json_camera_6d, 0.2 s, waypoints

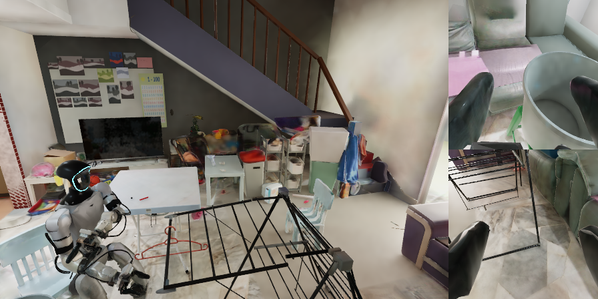R -371 609 1018, 95 31 4, -9 40 -91, 72. L -575 444 894, -21 54 -81, -97 -18 13, 64. Camera 907, 0 -95 -31
{"right": {"position": [-0.371, 0.609, 1.018], "rotation": [0.304, -0.863, -0.404, -0.093, 0.395, -0.914], "gripper": 0.072}, "left": {"position": [-0.575, 0.444, 0.894], "rotation": [0.078, -0.821, -0.565, -0.975, -0.181, 0.130], "gripper": 0.064}}

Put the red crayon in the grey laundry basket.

{"right": {"position": [-0.371, 0.609, 1.018], "rotation": [0.303, -0.863, -0.405, -0.093, 0.396, -0.914], "gripper": 0.072}, "left": {"position": [-0.523, 0.436, 0.943], "rotation": [0.176, -0.827, -0.534, -0.980, -0.201, -0.012], "gripper": 0.060}}
